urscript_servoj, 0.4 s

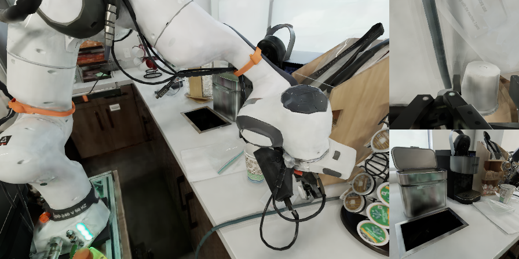R joints -9 26 -18 -114 49 150 -44, 612 -279 45, 39 9 -91, 32 92 23, 52. Camera 199 -516 487, 32 80 -50, 91 -41 -9
servoj([-0.1590, 0.4512, -0.3226, -1.9810, 0.8477, 2.6102, -0.7704])
rq_move(103)

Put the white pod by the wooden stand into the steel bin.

servoj([-0.1754, 0.5013, -0.2990, -1.9457, 0.8777, 2.6256, -0.7945])
